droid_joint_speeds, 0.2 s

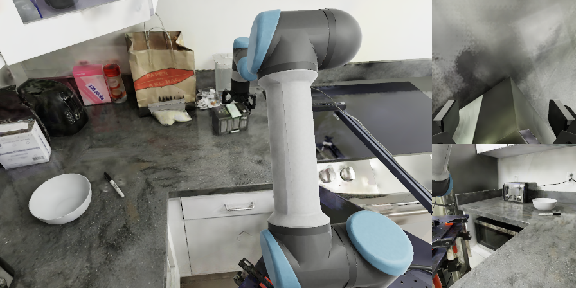R joints -226 -45 78 -118 -88 22, 595 -415 44, -3 7 -100, -93 -37 0, 75. Camera 77 386 723, 46 -58 -67, -78 -62 0

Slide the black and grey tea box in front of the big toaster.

[0.06, -0.05, 0.10, -0.05, 0.00, 0.04, 0.11]
